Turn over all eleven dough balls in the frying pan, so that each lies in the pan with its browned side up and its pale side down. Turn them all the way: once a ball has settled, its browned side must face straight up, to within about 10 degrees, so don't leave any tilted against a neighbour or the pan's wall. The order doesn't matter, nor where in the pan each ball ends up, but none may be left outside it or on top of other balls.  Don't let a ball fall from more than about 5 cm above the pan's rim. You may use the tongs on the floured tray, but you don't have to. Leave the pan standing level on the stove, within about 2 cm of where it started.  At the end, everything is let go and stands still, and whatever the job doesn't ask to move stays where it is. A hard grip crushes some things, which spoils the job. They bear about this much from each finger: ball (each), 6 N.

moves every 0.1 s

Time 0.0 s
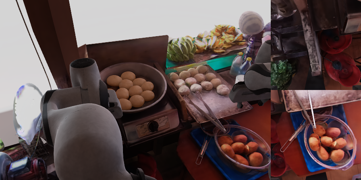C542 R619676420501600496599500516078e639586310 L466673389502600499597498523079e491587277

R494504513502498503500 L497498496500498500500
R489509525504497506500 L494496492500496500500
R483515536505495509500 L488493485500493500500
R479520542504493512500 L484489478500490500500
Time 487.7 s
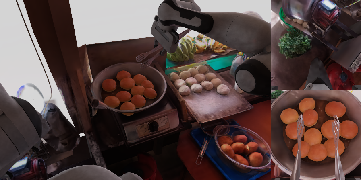C542 R529656491473596488463501593054e602607393 L425647338501600500549500587078e520604265

R488488498499500506500
R488488497499500505500
R490488497499500505500
R493490499500500504500
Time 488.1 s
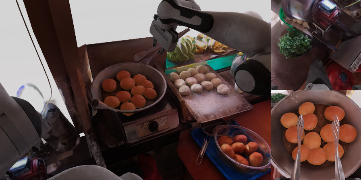C542 R527654491470594487463501593054e601607393 L425647338501600500549500587078e520604265

R495494499
R498498499
hold
hold
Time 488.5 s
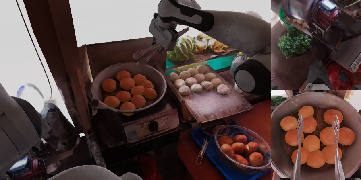C542 R526653491468594487464500593054e602607393 L425647338501600500549500587078e520604265

hold
R508502496499504500500
R516504493498508500500
R530506487496515500500
R541506481495521499500
R537503480496518500500
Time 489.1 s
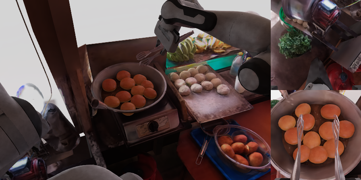C542 R531656491467594488476504597054e604604390 L425647338501600500549500587078e520604265

R541502475495519499500
R542503472493521499500
R545506471492524498500
R548508471491526498500
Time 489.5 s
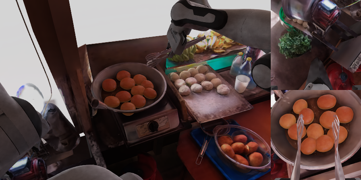C542 R542657486467593488497512599054e609596384 L425647338501600500549500587078e520604265

R548510471491527498500
R547511471491527498500
R546512472491527498500
R545514472491527498500
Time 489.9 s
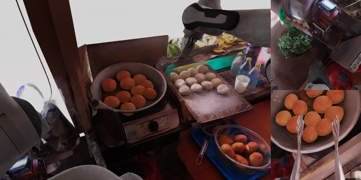C542 R554660482466593487521521596054e614591378 L425647338501600500549500587078e520604265

R545516473492527498500
R545517474493527499500
R545520474495527500500
R544522474497527501500
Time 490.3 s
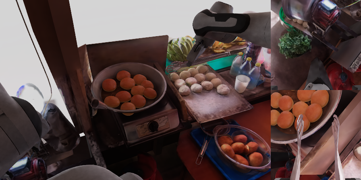C542 R566665478465593488546528584054e619588373 L425647338501600500549500587078e520604265

R533517477499520501500
R532519478501519502500
R532522479503520503500
R527519481504517502500
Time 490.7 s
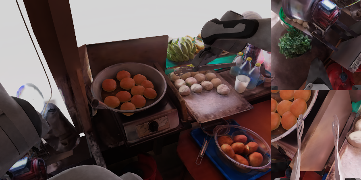C542 R576672475462593497564529571054e623585367 L425647338501600500549500587078e520604265

R529525481507517503500
R530528482510518504500
R525523483509514504500
R526527482513513504500
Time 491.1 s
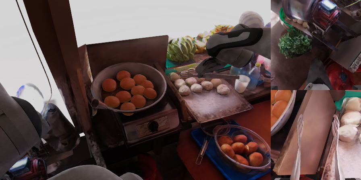C542 R583680474460591511576526560054e625584364 L425647338501600500549500587078e520604265

R525529485517512505500
R524532487520511504500
R521534485520509503500
R515532487518507501500
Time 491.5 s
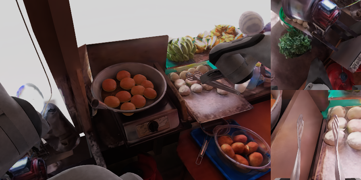C542 R590688474456584531581523554054e625583363 L425647338501600500549500587078e520604265

R512530491517505499500
R510530495515504498500
R510531498514504497500
R509534502514504497500
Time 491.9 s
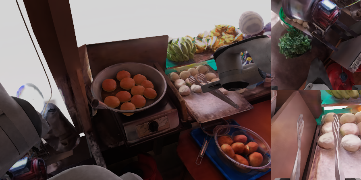C542 R592697471455574550584517551054e622585367 L425647338501600500549500587078e520604265

R509537505514504497500
R509544508512503497500
R509549509511502497500
R509552508510501497500
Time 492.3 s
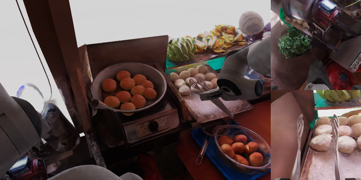C542 R594708473457565562587512548054e618589375 L425647338501600500549500587078e520604265

R505554506506500496500e482523537
R501555504502499496500e481526536
R498555504500499496500
R498543503500499497500
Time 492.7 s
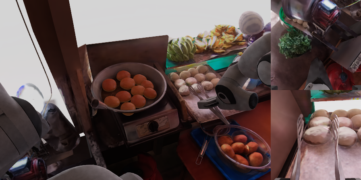C542 R594723475458563565588509547054e612595384 L425647338501600500549500587078e520604265

R500538501500498497500
R501534499499498497500
R502529497500499497500
R503526497
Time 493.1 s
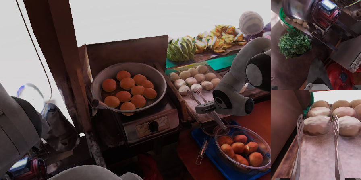C542 R594732476458563565588509548054e609601390 L425647338501600500549500587078e520604265

R502521496
R502517496
R502512496
R502509496
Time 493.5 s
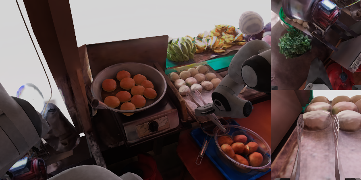C542 R594736476459563565588508547054e607603392 L425647338501600500549500587078e520604265

R502507495499498498524
R502506495499498498524
R503506495499498498510
R503506494
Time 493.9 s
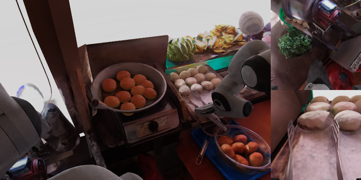C542 R594736477459563565588508548078e607604392 L425647338501600500549500587078e520604265

R502506494
R502505494
R501504495
R501502496
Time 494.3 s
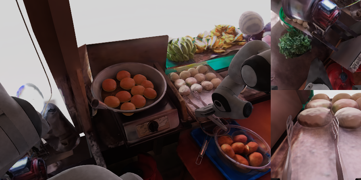C542 R594737476459564565587507548077e608604393 L425647338501600500549500587078e520604265

R502490494
R503478492
R506465488
R507453483
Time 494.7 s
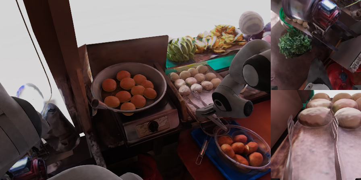C542 R595736475459565564587506549077e608603392 L425647338501600500549500587078e520604265

R509443478
R511438475
R512436472500501503500
R513436471500501503500
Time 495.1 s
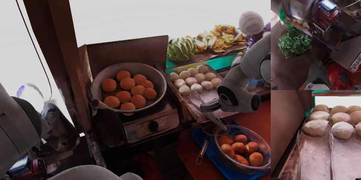C542 R598723471460566564587504550077e615594383 L425647338501600500549500587078e520604265

R509453476500501504500
R506469482500501504500
R503484488500501504500
R502494492499501503500
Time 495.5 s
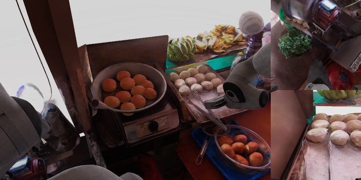C542 R600712467459564565587505550077e621588373 L425647338501600500549500587078e520604265

R501497494498501502500
R501496496499501502500
R501496497
R500495497
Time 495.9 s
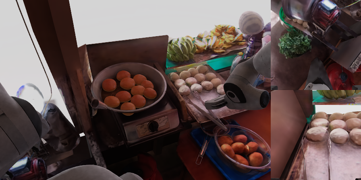C542 R600712466459565564587506549077e621587373 L425647338501600500549500587078e520604265

R499495497
R498496497
R497497498
R498499499
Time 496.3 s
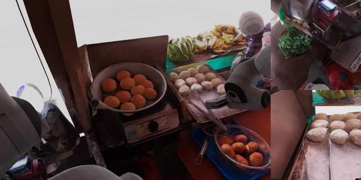C542 R600711465459564565587507549077e622587371 L425647338501600500549500587078e520604265

hold
hold
hold
hold
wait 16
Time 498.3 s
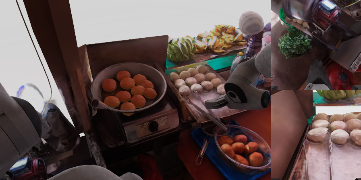C542 R600711465459564564587507549077e622587371 L425647338501600500549500587078e520604265

hold
hold
hold
hold
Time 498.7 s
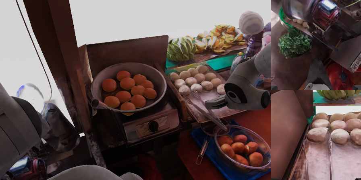C542 R600711465459564564587507549077e621587371 L425647338501600500549500587078e520604265

done
